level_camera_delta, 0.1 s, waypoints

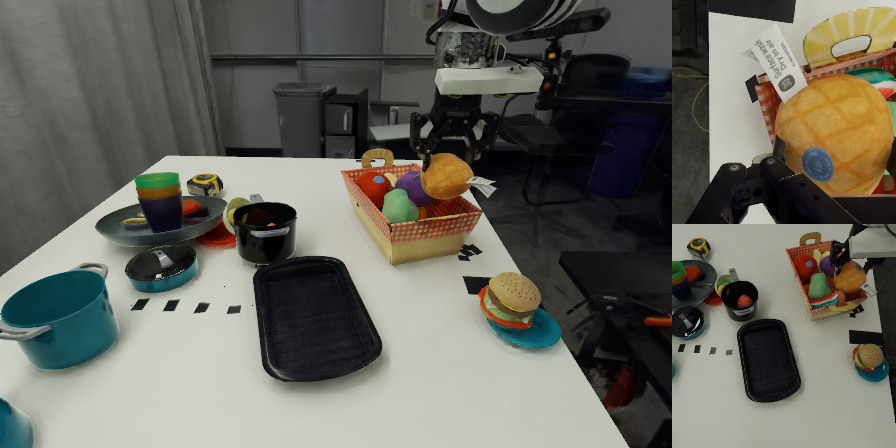R 193 238 626, 0 100 0, -100 0 -5, 70. Camera 399, 0 48 88, 100 0 0

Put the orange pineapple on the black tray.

R483470473500500500460
